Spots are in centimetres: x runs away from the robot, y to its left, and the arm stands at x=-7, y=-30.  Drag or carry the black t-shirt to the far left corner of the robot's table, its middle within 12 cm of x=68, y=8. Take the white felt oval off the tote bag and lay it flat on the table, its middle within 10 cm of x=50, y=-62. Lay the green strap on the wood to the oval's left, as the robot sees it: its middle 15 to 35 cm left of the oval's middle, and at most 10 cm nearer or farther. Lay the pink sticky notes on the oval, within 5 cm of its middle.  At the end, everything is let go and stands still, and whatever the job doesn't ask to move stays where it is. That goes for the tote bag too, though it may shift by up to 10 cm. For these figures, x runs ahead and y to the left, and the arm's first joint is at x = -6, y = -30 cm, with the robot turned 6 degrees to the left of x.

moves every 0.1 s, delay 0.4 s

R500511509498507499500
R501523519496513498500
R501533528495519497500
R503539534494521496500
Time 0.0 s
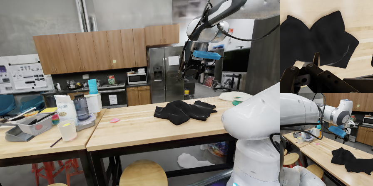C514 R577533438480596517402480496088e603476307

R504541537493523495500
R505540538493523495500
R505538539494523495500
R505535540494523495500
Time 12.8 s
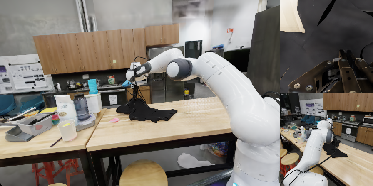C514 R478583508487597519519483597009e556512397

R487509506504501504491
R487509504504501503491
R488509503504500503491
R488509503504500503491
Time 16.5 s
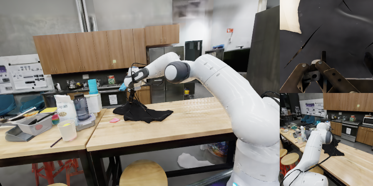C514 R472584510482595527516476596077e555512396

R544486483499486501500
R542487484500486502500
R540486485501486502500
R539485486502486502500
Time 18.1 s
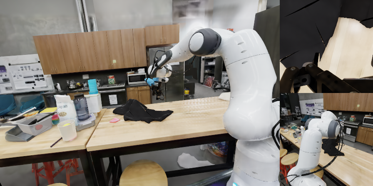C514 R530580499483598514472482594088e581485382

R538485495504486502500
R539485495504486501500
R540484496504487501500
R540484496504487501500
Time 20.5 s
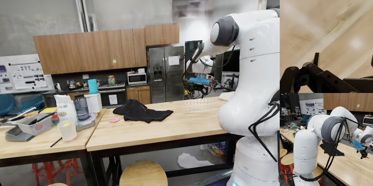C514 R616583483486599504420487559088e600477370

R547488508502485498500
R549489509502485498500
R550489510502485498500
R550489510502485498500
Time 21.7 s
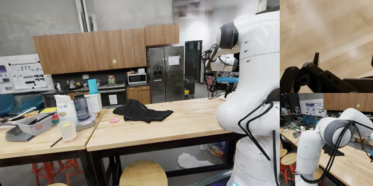C514 R658584475490600501405490531088e610480374

R554489510501485497500
R554489510501485497500
R555490510502485497500
R555490510502485497500
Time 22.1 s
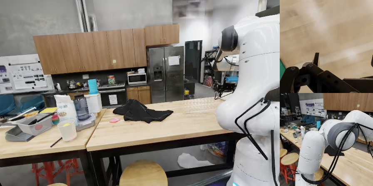C514 R674585472493600500402493520088e615483377

R556490509501485497500
R556490509501485497500
R556490510501485497500
R556490510502485497500
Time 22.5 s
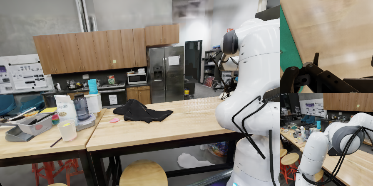C514 R688585470495600499401495509088e620487380

R554490510502486497500
R549490510502487497500
R542490511501488498500
R530489513501490498500
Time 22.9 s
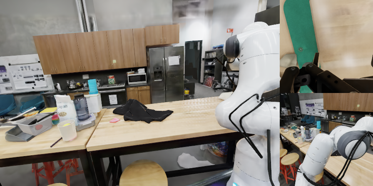C514 R700586468496600499400496500088e625491382

R526488514502491498500
R523488514502492498500
R523487513502492498500
R522487512502492498500
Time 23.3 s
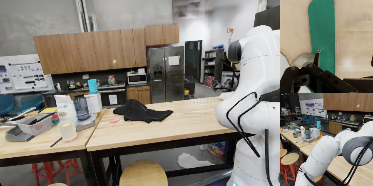C514 R711587466498600498400497493088e630495384

R521488511502493498500
R520488511502493499500
R519488511502493499500
R520488511502493499500
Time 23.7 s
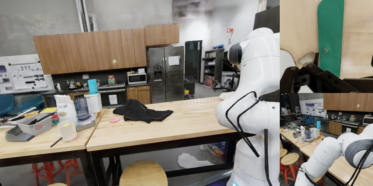C514 R715587467498600498401498489088e632497385

R516488512502494499500
R513488513502494499500
R510487513502495499500
R509487513502495499500
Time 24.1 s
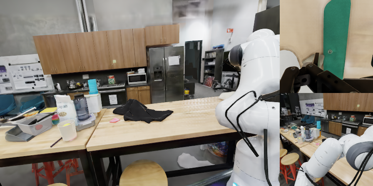C514 R719587466499600498401499487088e634499386

R508487513502495499500
R508487513502495499500
R508487512502496498500
R508488511503497498500
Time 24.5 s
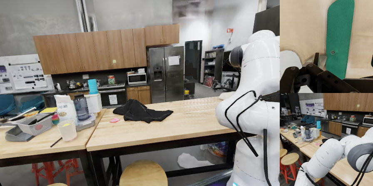C514 R720587466499600498401498486088e635500386

R506489509502498499500
R503492506
R501495503
hold
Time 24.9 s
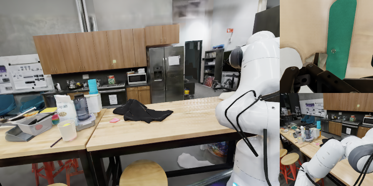C514 R721586468499600498402499482088e635502387

hold
hold
hold
hold
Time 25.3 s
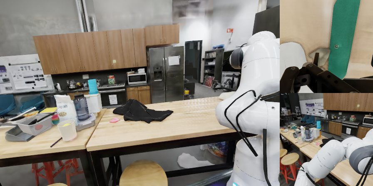C514 R722584469500600499402500481088e636503387

hold
R498515498500502500500
R496529497500503500500
R494542497501505499500
R494549498501506499500
R493550499502506499500
R493544500502506498500
R494533501502506498500
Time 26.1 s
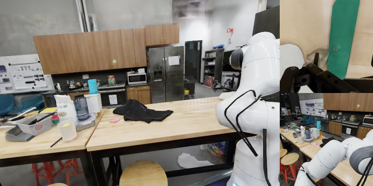C514 R722591468499600498402498482088e637504388

R495526502502505498500
R496521503503504499500
R497518503503503499500
R498513503503503499500
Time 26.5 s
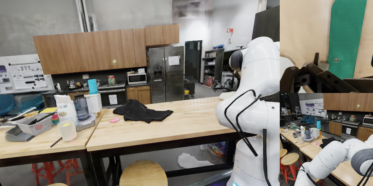C514 R721604467499600497401498485088e637505389

R498512503503503499500
R498511503503503498500
R498511504503503498500
R498512503503503499500
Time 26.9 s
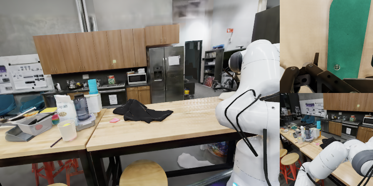C514 R720609467499600497401498486088e638507390

R498512503503503499500
R498512504503503499500
R498510504503503499500
R498507504503503499500
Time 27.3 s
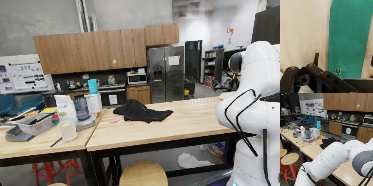C514 R720612467499600497401499486088e638508390

R499504503503503499500
R499502503503503499500
R499501503503503498500
R498501502502502499500
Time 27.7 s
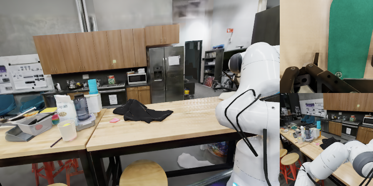C514 R720614467499600497401498486088e638509391

R497500500
R497498499
R498497498
R499497498
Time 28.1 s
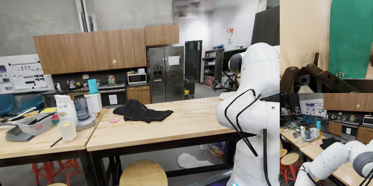C514 R720616468499600500401499488088e638509391

R500497497
R500498498
hold
hold
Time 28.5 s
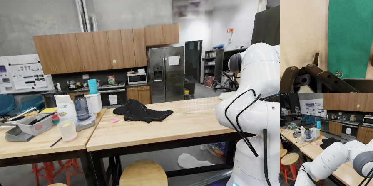C514 R719615468500600500401500488088e638508391

hold
hold
R501500500500500500460
R501500500500500500460
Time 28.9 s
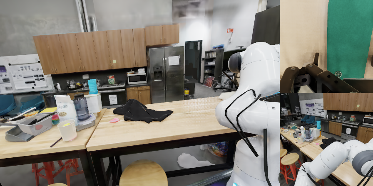C514 R719615468500600500401500489088e637508391

R501500501500500500460
R500502500500500500460
R499504500499500500460
R499505499499500500460
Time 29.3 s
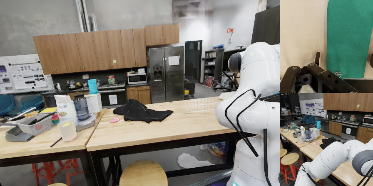C514 R720614468500600500401500489070e637507391

R499505499499500500460
R499505499499500500460
R499505499
R499505499
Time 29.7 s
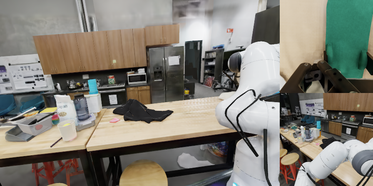C514 R720614468500600501401500489063e637507391

R499505499
R499505499
R499505499
R499505499
R499505499
R499505499
R499505499
R499505499
R499505499
R499505499
R499505499
R499505499
R499505499
R499505499
R499505499
R499495499
R498486499
R488480499
R479475499
R467475498
R459476496
R455479494
R454481493
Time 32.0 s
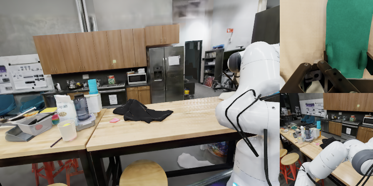C514 R717613468500600500401500489063e635506390

R454483493
R455484493
R455484493
R456483493
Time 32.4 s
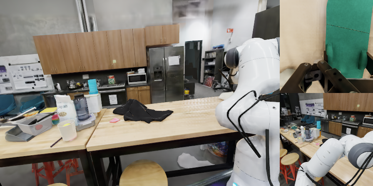C514 R704612469498600499401498489063e630500389

R456483494
R456483495
R456483495
R456484496
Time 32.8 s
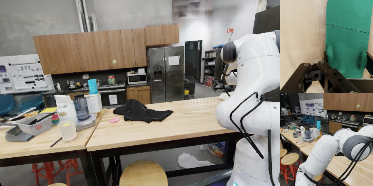C514 R688612468498600498401498489063e622493386

R455484497502499498490
R455484498502499498490
R455484499502499498490
R456484499502499498490
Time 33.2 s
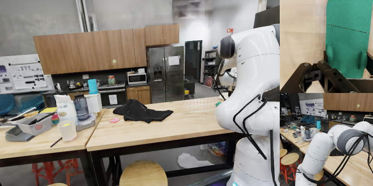C514 R674611467498600498401498489063e616488383

R456484499503499498490
R457484499503499498490
R457484499503499498490
R457484500502499498490
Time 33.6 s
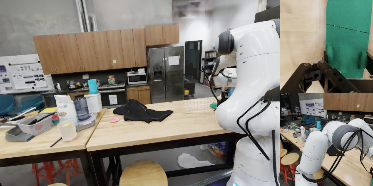C514 R661611466498600497401498489063e612484380

R456485500502500498490
R456485501502500497490
R457485501503499497490
R457485501503499498490
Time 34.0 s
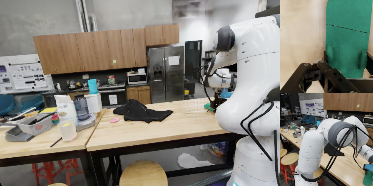C514 R645611466498600497401498489063e607481376

R457485501503499498490
R458485502503499498490
R458485502503499498490
R458486503503499498490
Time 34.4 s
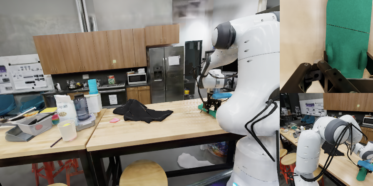C514 R632611465498600497401498489063e603479374

R458486503503499498490
R458486503503499498490
R458487503503499498490
R461488503503500498490
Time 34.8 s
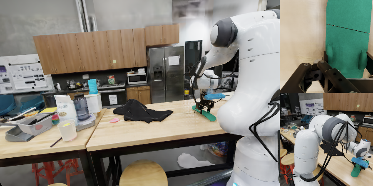C514 R616611464498600497401498489063e599477371

R472488504503500498490
R478491504503499498490
R483493505503499498490
R485494505503499498490
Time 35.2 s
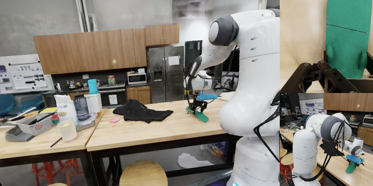C514 R604611464498600497401498489063e597477370

R488493506503499498490
R490494507503499498490
R492495508503499498490
R493496508503499499490
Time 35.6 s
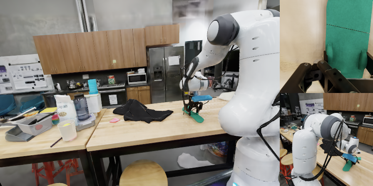C514 R597612463499600497401498489063e595477370

R493497509
R493498509
R493499509
R494497509
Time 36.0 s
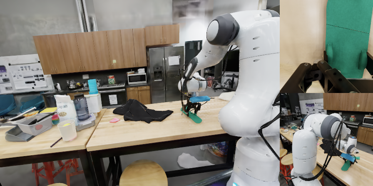C514 R594613463499600498401499489063e595477370

R496497509
R497497508
R497497508
R497497508
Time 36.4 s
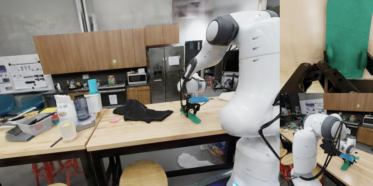C514 R592614463499600498401499489063e594477370

R497497508
R499497508
R500497506
R502496506
R503497505
